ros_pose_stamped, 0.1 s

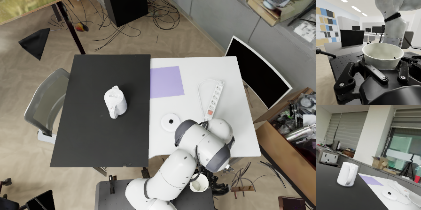R 83 -229 167, -78 63 -4, 63 78 1, 80. Camera -34 -22 1359, 45 -3 -89, -6 -100 0
pose: {position: {x: 0.0826, y: -0.2287, z: 0.1666}, orientation: {x: -0.239, y: -0.681, z: -0.234, w: 0.652}}
gripper: {position: 0.0799}

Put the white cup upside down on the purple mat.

pose: {position: {x: 0.0867, y: -0.2295, z: 0.1665}, orientation: {x: -0.241, y: -0.677, z: -0.238, w: 0.654}}
gripper: {position: 0.0795}
